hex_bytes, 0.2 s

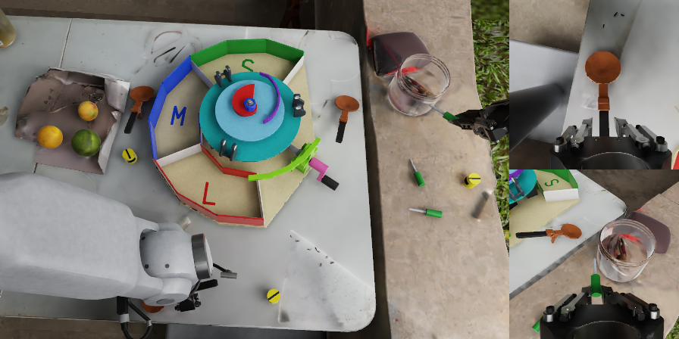R 406 774 415, -47 77 43, 68 1 73, 13. L -119 848 90, -1 100 0, -18 -1 98, 31. Camera 896, 0 93 37, 100 0 0

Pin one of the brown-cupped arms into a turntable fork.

800800800800800800FFF7FE7FB804800800800A6B
